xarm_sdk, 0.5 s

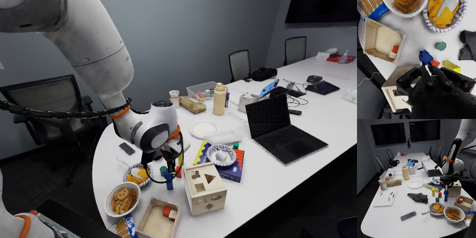R 416 -153 118, 0 0 -100, 90 44 0, 17. Camera 33 -380 683, 76 35 -55, 38 -92 -7
arm.set_servo_cartesian([415.7, -152.7, 118.2, 179.8, -0.1, 115.8])
arm.set_gripper_position(165)

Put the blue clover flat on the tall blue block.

arm.set_servo_cartesian([417.3, -154.4, 105.7, 180.1, 0.0, 117.1])
arm.set_gripper_position(5)
